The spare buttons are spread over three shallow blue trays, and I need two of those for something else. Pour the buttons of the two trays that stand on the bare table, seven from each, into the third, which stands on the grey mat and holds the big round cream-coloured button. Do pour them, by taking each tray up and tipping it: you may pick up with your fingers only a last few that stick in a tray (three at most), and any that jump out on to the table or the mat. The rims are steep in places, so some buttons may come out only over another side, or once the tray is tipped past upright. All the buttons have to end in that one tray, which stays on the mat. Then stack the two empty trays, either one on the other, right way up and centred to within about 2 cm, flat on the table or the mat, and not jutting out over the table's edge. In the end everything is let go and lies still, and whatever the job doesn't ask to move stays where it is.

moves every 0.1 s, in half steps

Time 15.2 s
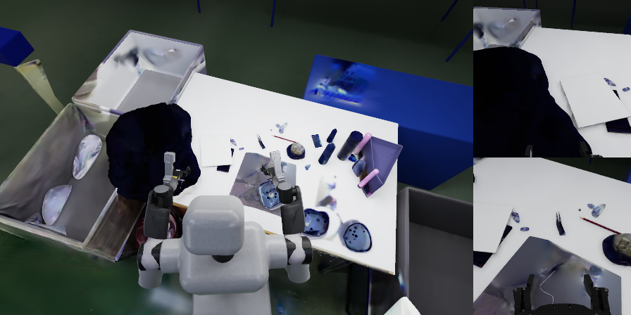C560 R543793406487559580598498518071e564784279 L430793401507560580600501491071e416782274

R517514485496496494500
R534528468493492488500
R550536455491490484489
R552538451489488485489
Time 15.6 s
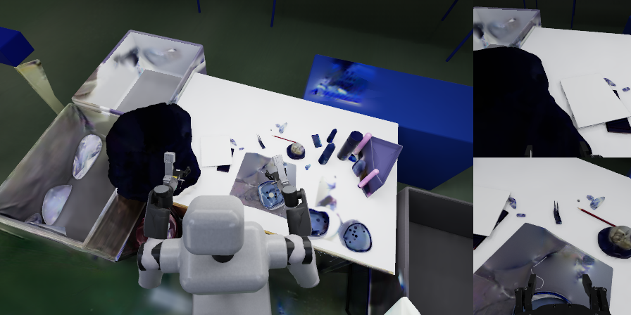C560 R550798400487564576597492524064e572781274 L430793401507560580600501491071e416782274

R556536451489488483493
R534522468493494488500
R534520468493494488494
R542522460491488486494
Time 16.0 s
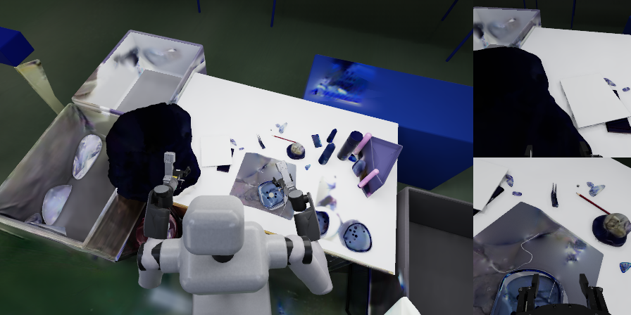C560 R558803393488568572594484531057e582775269 L430793401507560580600501491071e416782274

R556528451487486485500e568444465
R536518466492492490500
R536520466493492488493
R542524458491488486493
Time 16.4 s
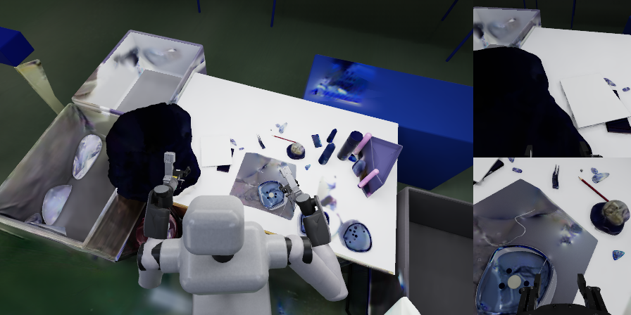C560 R566807385488573567590479539051e591766263 L430793401507560580600501491071e416782274

R556530449487488485500
R538520466492492490500
R538522466492492490494
R546524458489488487494
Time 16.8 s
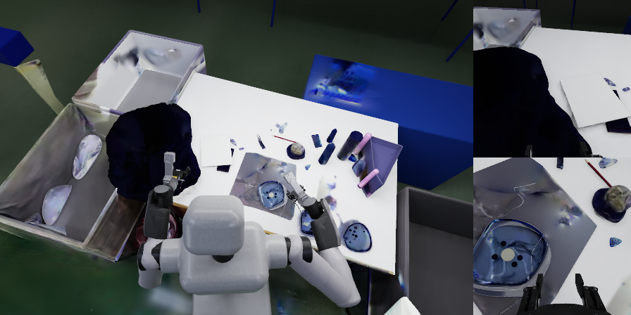C560 R573810378489578562585475547045e597758259 L430793401507560580600501491071e416782274

R558530449487486485500
R536520466492492490500
R538522464492492490493
R546524458489486489493
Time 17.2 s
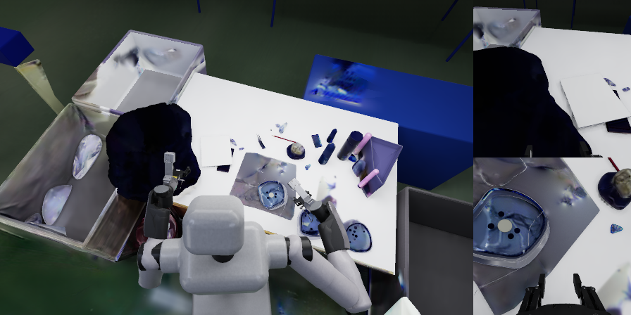C560 R581814371490582556578472555038e601750255 L430793401507560580600501491071e416782274

R559532447487486487500
R538522466492492490500
R536522464492492492494
R544522458490486491494
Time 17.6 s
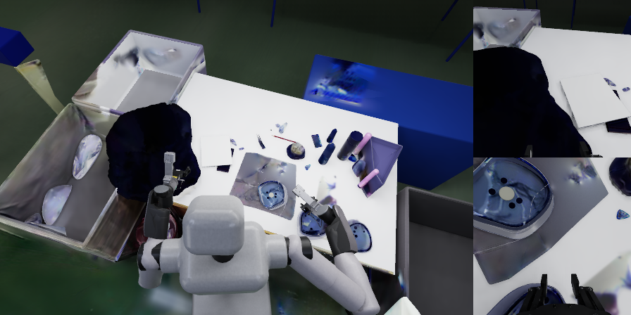C560 R589818364491586551571470563033e604743252 L430793401507560580600501491071e416782274

R559530447487484487500
R538520466492490490500
R538516464490492493494
R546516456490486491494
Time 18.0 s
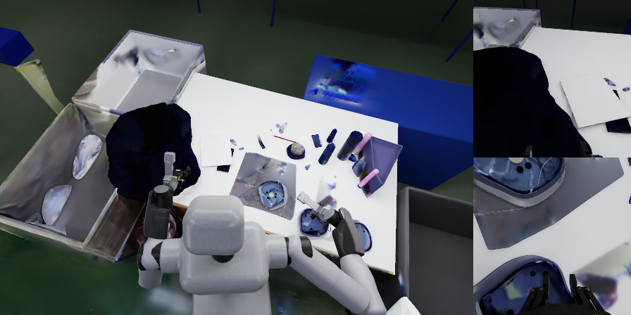C560 R598822356492589545563470572027e605737251 L430793401507560580600501491071e416782274

R559520447487484489500
R536516464490492495500
R538510466492490492495
R548506456490484491495
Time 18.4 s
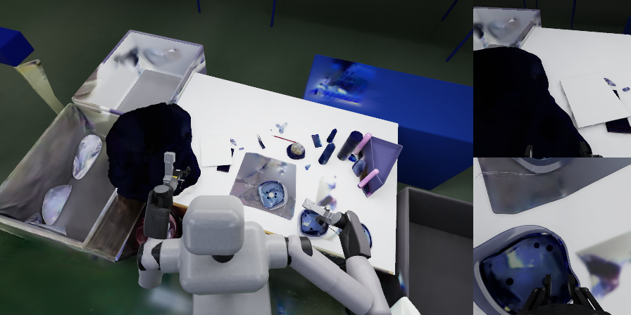C560 R606824349493592538554471579022e606732249 L430793401507560580600501491071e416782274

R561508445486484491500
R538506466492490494500
R538502466492490492500e491506488
R548500456490484493500e487508485
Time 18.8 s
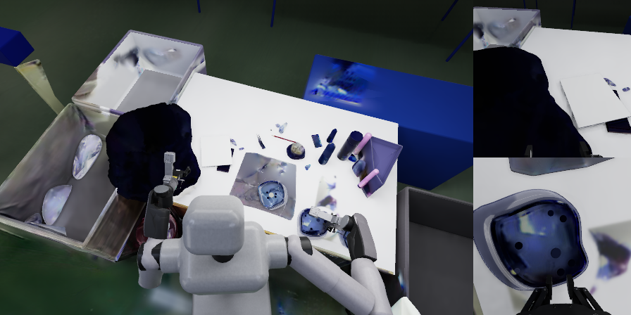C560 R614825340494595530543475587020e606730248 L430793401507560580600501491071e416782274

R560500453490484493500
R541500470494492494500
R538502464490490495500e494508492
R548500456488484495500e492512494
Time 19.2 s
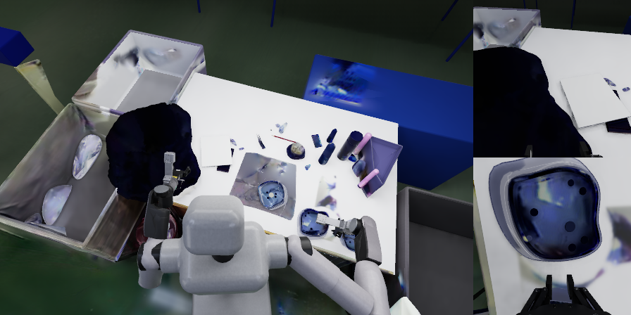C560 R623825332495597523533480592020e605730246 L430793401507560580600501491071e416782274

R560500455490484493500
R539500472494492494500
R536500466492490496500
R548500456488484497500e500500502
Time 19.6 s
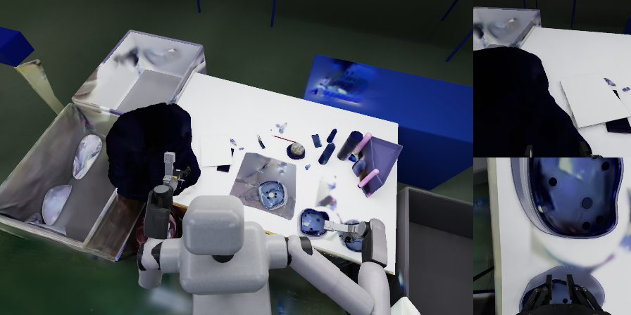C560 R632825325497599516523485596020e605729246 L430793401507560580600501491071e416782274

R561500445486482493500e502502504
R537500472494490496500
R537500470492490496500
R542500462490486497500
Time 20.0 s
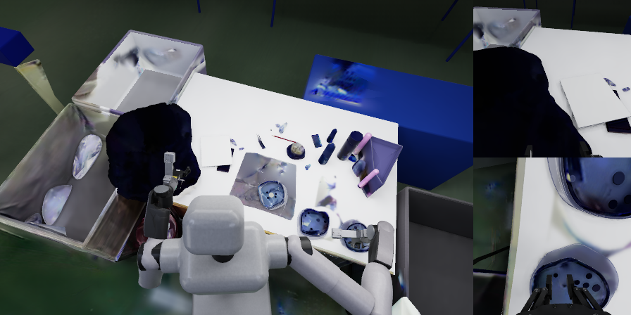C560 R640825318498599510513491599020e605729247 L430793401507560580600501491071e416782274

R546500460490488497500
R536500466492490496500
R525500479494492498500e500508502
R519500483494494498500e500510502
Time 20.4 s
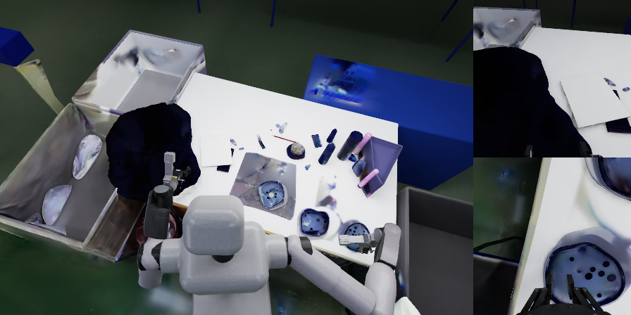C560 R646825312499600504505496600020e606728248 L430793401507560580600501491071e416782274

R519500487498496498500
R517500485496496500500
R515500487496496500500
R513500489
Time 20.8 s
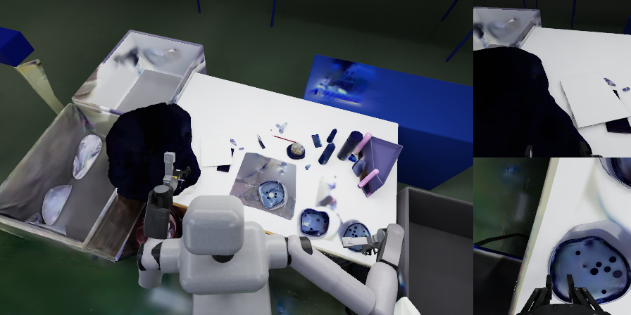C560 R649825309499600502502498600020e607728249 L430793401507560580600501491071e416782274

R513500487498496498500
R513500487498496498500
R511500489496496500500
R508500494
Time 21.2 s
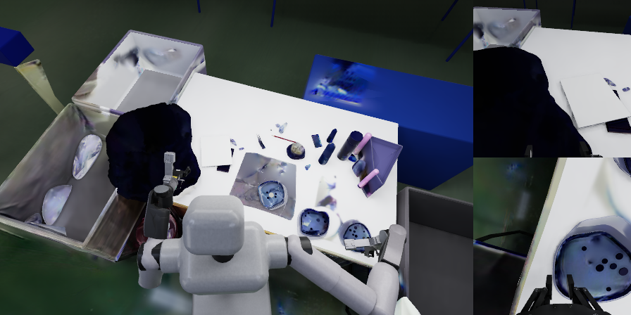C560 R652825308500600500500500600020e607728249 L430793401507560580600501491071e416782274

Re498506498
Re496508496
hold
hold
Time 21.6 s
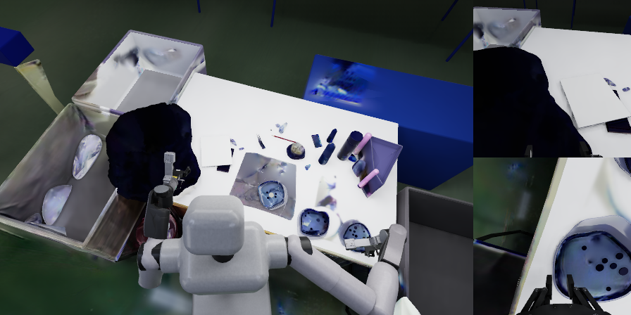C560 R652825308500600500499500600020e607729250 L430793401507560580600501491071e416782274

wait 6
R514516497
R528534495
R520536497
R506528502
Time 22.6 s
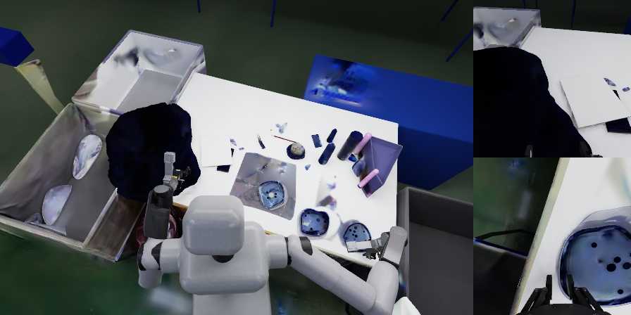C560 R655831306500600499499501600020e609730253 L430793401507560580600501491071e416782274

R498520504502498500495
R500514504502498500495
R500510504500500500491
R500508504500500500494
